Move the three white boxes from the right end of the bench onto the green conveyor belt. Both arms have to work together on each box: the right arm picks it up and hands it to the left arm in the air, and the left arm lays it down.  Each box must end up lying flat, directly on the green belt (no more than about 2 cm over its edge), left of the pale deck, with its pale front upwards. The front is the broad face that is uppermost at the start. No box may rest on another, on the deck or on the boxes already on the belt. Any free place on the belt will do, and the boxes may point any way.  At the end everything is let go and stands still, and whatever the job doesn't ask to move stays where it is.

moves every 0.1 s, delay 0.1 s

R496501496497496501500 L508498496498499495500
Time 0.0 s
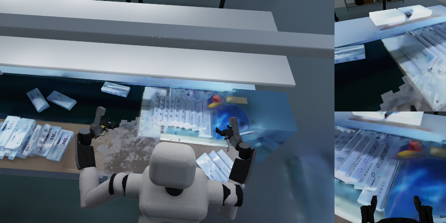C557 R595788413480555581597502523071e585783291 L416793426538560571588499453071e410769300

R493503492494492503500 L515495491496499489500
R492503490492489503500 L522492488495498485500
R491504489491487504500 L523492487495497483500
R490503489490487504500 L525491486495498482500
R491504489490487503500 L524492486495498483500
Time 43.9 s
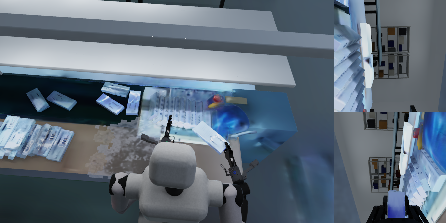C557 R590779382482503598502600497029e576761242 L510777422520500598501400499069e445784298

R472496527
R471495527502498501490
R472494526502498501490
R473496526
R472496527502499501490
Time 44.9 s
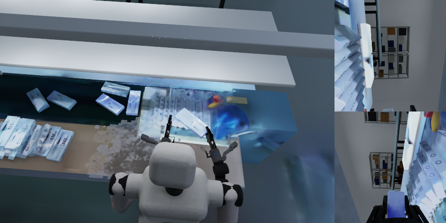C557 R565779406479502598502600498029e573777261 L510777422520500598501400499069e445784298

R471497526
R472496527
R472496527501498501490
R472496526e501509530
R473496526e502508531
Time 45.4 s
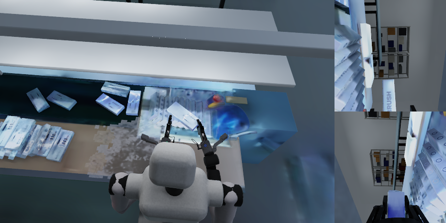C557 R551779420477501597500600499029e571783276 L510777422520500598501400499069e445784298

R471496526501498500490
R472496527
R471495525502498501490
R470496523e499503530
R470496511e503501519
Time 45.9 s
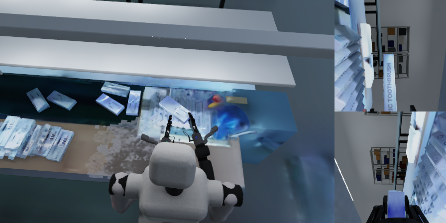C557 R538779433475500597500600499029e569786288 L510777422520500598501400499069e445784298

R472496500
R475498495
R486498497
R489499497e510499504
R490499497e513499505
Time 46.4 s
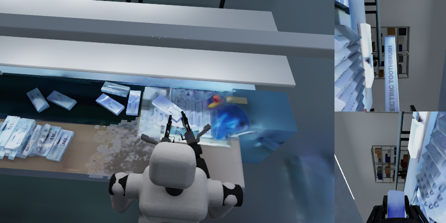C557 R529778432475500597499600500029e569786292 L510777422520500598501400499069e445784298

R487498496
R489498497
R492498497
R492498497e507499504
R493498498e509499505
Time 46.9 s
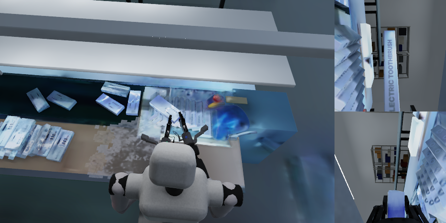C557 R525778431474500597500600500029e571786293 L510777422520500598501400499069e445784298

R492497498
R494497498
R496498499
R498498500e504500503
R499498500e504500503
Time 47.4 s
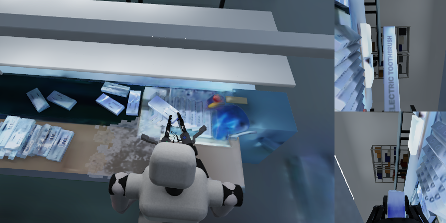C557 R522778430474500597500600500029e573786294 L510777422520500598501400499069e445784298

hold
hold
hold
L500500501500500500460
L500500501500500500460
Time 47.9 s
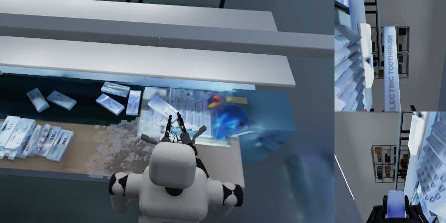C557 R522778430474500597500600500029e573786294 L510777422520500598501400499058e445784298

L500500501500500500460
L500500500500500500461
L500501500500500500471
L500501500500500500471
R500500500500500500532 L500501500500500500471
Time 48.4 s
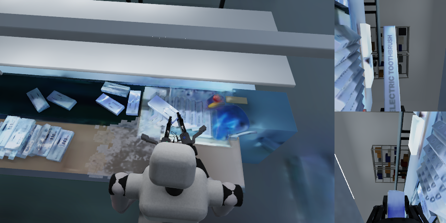C557 R522778430474500597500600500029e573786294 L510777423520499598501400499029e445784299

R500500500500500500532
R500500500500500500528
R500503500499500500509 L500498500
R500503500 L500498500
R500502500 L500498500
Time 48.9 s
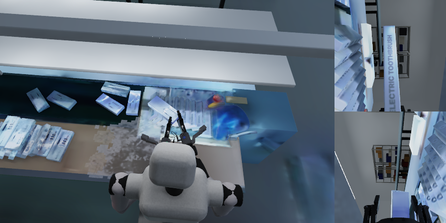C557 R522777430474499597500600501060e573786294 L510778423520500598501400500029e445784299

L500498500
hold
R503501491
R506501481
R511498475 L490502503499499501490
